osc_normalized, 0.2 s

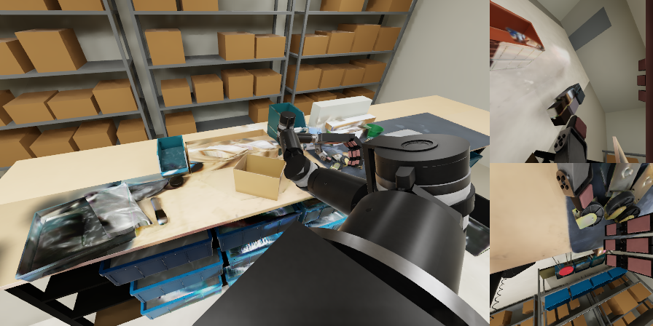R 333 -931 44, -9 -64 -76, -99 -1 13, 76, tips -28 90 162, -9 169 193, -14 193 170, -12 212 140. L 405 480 60, 94 -1 -34, -13 -94 -32, 122, tips -34 -91 164, 70 -223 214, 65 -250 189, 62 -267 155. Base. Head -44 38. Camera 89 -40 655, 56 -55 -61, -70 -72 1

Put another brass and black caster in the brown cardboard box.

[0.002, 0.004, -0.076, 0.009, -0.006, -0.002, -0.29, 0.000, 0.000, 0.000, 0.000, 0.000, 0.000, 0.000, 0.000, 0.000, 0.000, 0.000, 0.000, 0.000, 0.000, 0.000, 0.000, 0.000, 0.000, -1.00, 0.000, 0.000, 0.000, 0.000, 0.000, 0.000, 0.000, 0.000, 0.000, 0.000, 0.000, 0.000, 0.000, 0.000, 0.000, 0.000, 0.000]
